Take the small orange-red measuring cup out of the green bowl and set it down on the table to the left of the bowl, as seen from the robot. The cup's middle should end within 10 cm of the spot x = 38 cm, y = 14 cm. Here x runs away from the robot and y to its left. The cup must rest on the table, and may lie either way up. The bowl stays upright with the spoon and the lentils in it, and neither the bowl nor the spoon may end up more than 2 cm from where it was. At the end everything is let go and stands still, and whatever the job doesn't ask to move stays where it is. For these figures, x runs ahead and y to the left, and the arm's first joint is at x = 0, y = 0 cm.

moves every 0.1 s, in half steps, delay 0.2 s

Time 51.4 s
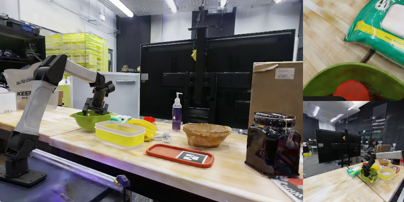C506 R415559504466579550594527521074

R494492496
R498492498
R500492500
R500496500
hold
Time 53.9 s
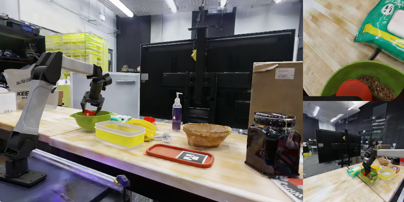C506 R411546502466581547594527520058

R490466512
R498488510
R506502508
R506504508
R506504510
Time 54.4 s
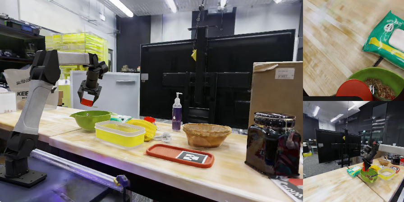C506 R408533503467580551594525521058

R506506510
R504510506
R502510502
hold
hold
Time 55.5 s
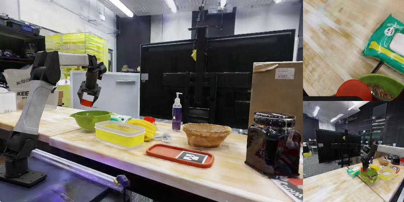C506 R404535508469580551595523522058

R424480501514506488490
R414488501512504486490
R416500499512506486490
R424506499510508486490
R432522497510508486490
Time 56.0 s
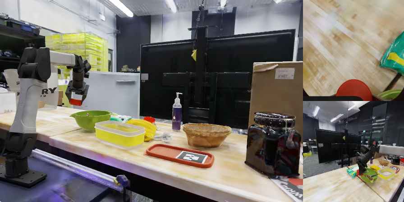C506 R387534512473578557596514526058

R440534499512508484490
R446542494510508484490
R462556490506508486490
R478564488508508488490
R490566486508508488490
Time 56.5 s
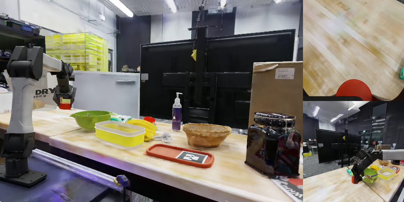C506 R371542515480575563596504527058

R498542482504506492490
R500532482502504494490
R502526490504502498490
R500532488
R498532484
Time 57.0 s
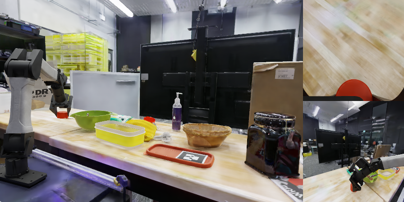C506 R368554516485574565597498524058

R498530484
R498522484
R498520486
R496520488
R498524488
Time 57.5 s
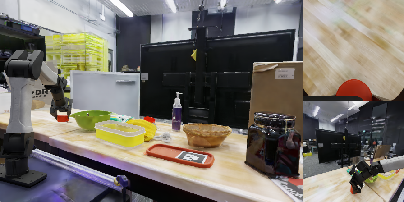C506 R368559515486574566597497524058

R498530484
R498532484
R498528484
R498524486
R498520486
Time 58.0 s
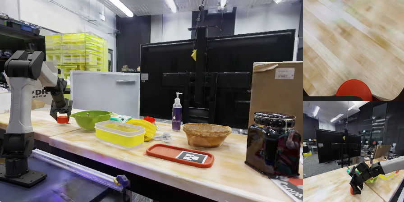C506 R368561516486573567597497524058

R498520486
R498520486
R498518486
R498514488
R498506494
hold
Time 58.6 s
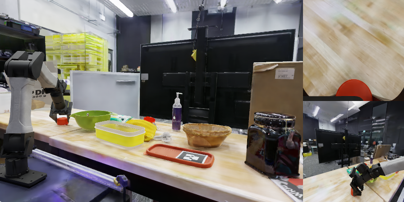C506 R368563514486574566597497524058

hold
hold
R500496500502500500517
R500494500502500500517
R500494498500500500516
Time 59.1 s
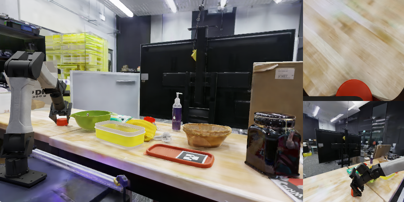C506 R368564514486574566597497524058

R500492500
R500474498
R500458496
R500422496
R500388498510500500500
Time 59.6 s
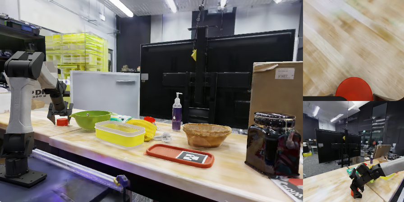C506 R368565513486576564597498524074

R500370504516500502500
R502368506518500502500
R502404508516500502500
R500440510512500500500
R502464508508500500500
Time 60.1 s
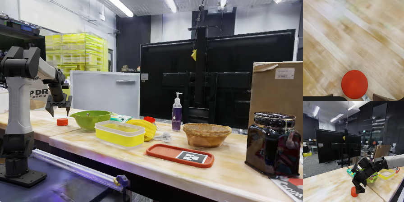C506 R368551509486577563597498524074

R502468508506500500500
R500468510508500500500
R500466512508500500500
R500470510508500500500
R500478506
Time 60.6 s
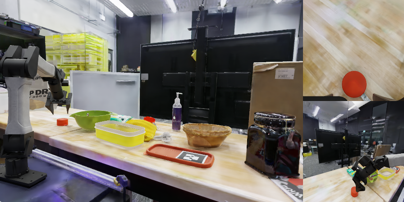C506 R368548509487576564597497524074

R500490500
R500494500
R500496500
hold
hold
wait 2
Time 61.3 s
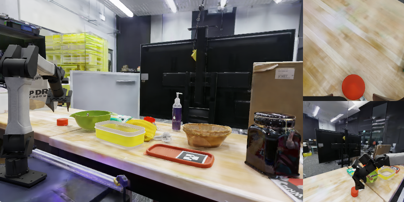C506 R368545510487574566597497523074

hold
hold
hold
hold
hold
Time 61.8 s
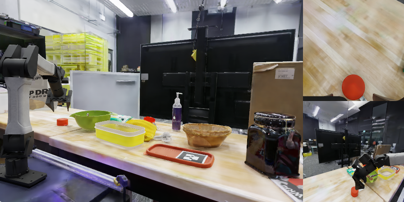C506 R368545510487574566597497523074

hold
hold
hold
hold
hold
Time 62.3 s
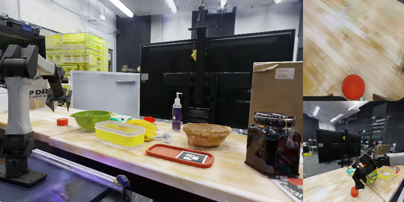C506 R368545510487574566597497523074

hold
hold
hold
hold
hold
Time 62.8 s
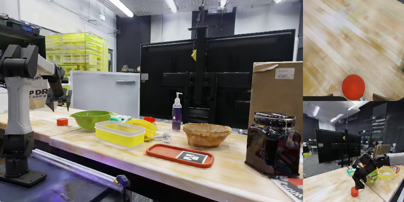C506 R368545510487574566597497523074

done
